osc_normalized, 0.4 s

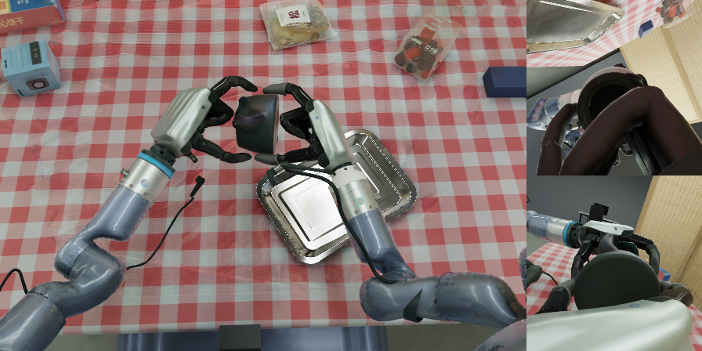R 420 -34 174, 15 99 -6, 95 -13 28, 91, tips 2 79 136, -9 158 143, -16 91 88, -32 91 75, -50 89 66. L 425 -7 177, -4 -98 -18, 89 -11 44, 93, tips 14 73 134, 26 152 140, 27 87 81, 43 82 71, 59 85 60. Camera 3 -11 862, 44 -2 -90, -3 -100 1

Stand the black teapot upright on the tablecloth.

[0.001, -0.003, 0.000, -0.003, -0.002, -0.002, 0.03, 0.000, 0.000, 0.000, 0.000, 0.000, 0.000, 0.000, 0.000, 0.000, 0.000, 0.000, 0.000, 0.000, 0.000, 0.000, 0.003, -0.014, -0.005, -0.010, -0.008, -0.002, 0.30, -0.005, 0.034, -0.022, 0.006, -0.040, 0.006, 0.000, 0.000, 0.000, 0.000, 0.000, 0.000, 0.000, 0.000, 0.000]
